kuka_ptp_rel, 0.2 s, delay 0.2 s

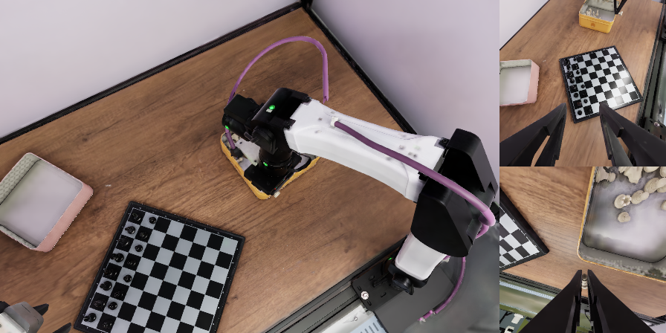R joints 23 107 85 -72 -8 5, 293 -156 95, -14 9 -99, 28 -95 -13, 7. L joints 18 78 69 -76 42 81, 258 272 204, 27 -61 -75, -91 -42 1, 44. Camera 152 -9 750, 29 -19 -94, -52 -86 2

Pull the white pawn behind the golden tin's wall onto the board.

R: PTP_REL {A1 3.30, A2 -3.58, A3 -4.67, A4 5.93, A5 -3.02, A6 -1.71}
R: GRIP(0.6)
L: GRIP(43.4)
